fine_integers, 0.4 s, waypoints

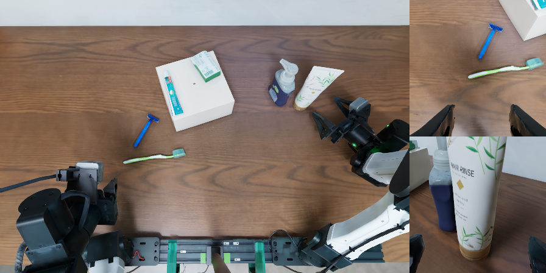R 391 -329 89, 81 56 -15, 57 -82 -1, 79. L 153 251 210, 72 -2 -70, -4 -100 0, 45. Camera 65 33 788, 32 0 -95, 0 -100 0
39097,-32935,8928,-20284,-6270,-17376,7935,15335,25136,20994,28821,-516,12178,4461

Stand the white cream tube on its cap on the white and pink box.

39783,-32921,8919,-19674,-6989,-16915,8000,15301,25140,20937,28867,-536,12221,4644
